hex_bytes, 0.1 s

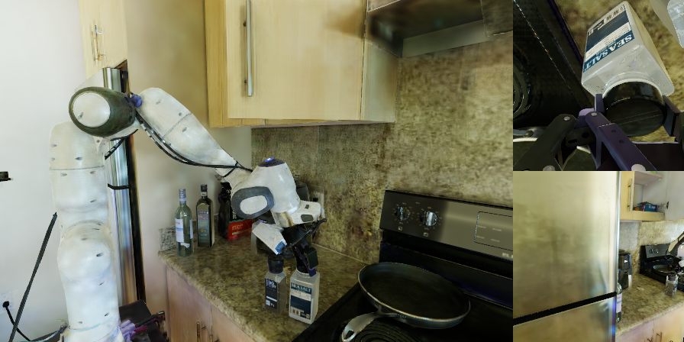R 146 394 705, 31 94 13, -38 0 93, 54. Camera 546, 0 14 99, 100 1 0

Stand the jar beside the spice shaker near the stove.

800800800800800800D5D
